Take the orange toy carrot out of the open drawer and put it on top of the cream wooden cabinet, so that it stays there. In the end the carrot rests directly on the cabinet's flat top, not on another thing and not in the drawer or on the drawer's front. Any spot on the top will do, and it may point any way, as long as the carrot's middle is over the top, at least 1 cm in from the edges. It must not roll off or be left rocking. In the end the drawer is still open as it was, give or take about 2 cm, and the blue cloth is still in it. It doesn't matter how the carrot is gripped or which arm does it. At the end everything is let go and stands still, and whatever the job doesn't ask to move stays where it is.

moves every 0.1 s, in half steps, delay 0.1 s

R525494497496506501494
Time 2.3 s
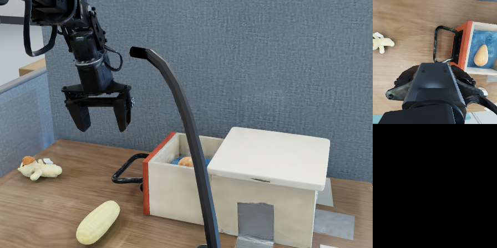C523 R471569409512598513404509525056

R549494487487512502494
R572494485487516504489
R584496486491518504492
R580504485489516504495
R578512485489516504500
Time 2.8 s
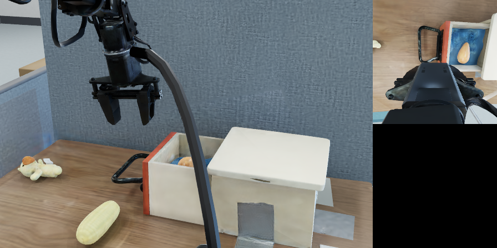C523 R483566407512599507405509530044

R570516485489516504500
R562518486489514504500
R543514490491510504500
R530520492493506503500
R526526493
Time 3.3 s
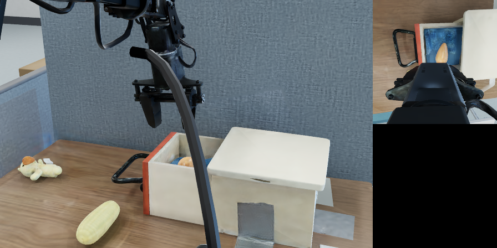C523 R496567405511599501408509537044

R524526492
R520524492
R518522493
R509518494
R505522495
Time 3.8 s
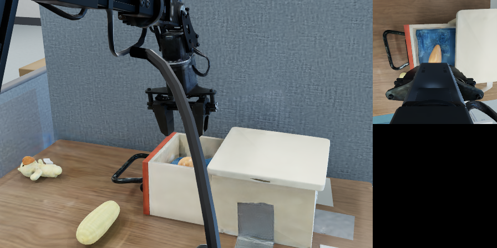C523 R500569404511599500408510537044

R503524494
R503526494
R503524494
R501520494
R502516492495502503500
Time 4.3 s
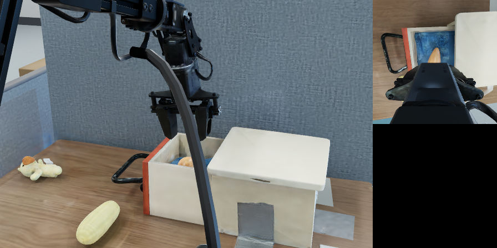C523 R501571405511599502408510538044

R502514492495502503500
R499514494
R499514494
R499512494
R499512494
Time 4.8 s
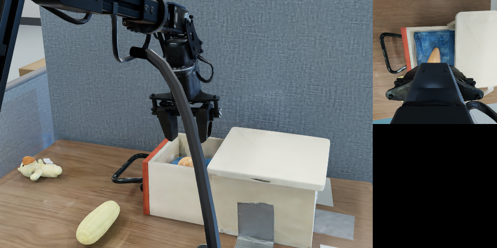C523 R501572405511599501408509538044

R501506496
hold
hold
hold
R500516500
R500530502
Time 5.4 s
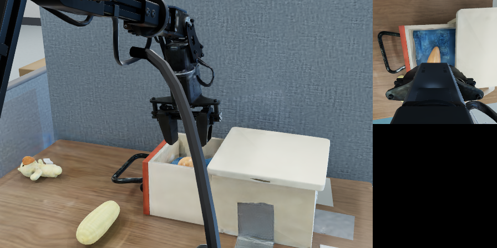C523 R501573404510599501408509538044

R500528500
R500524500
R502520500
R500520500
R500520498
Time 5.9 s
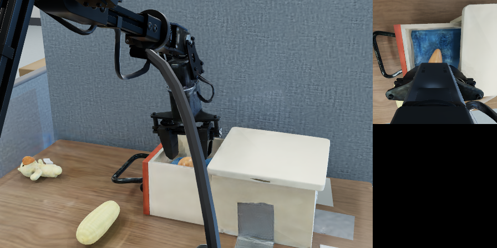C523 R502579404510600500408509537044

R502516498
R502512498
R502512500
R502512502
R502510500
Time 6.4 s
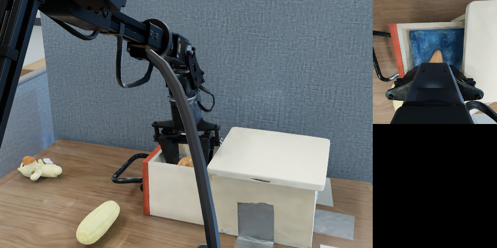C523 R502582404510600500408509537044

R500506500500500500494
R502502500500500500494
R500500500500500500488
R500500500500500500488
R502500500500500498488
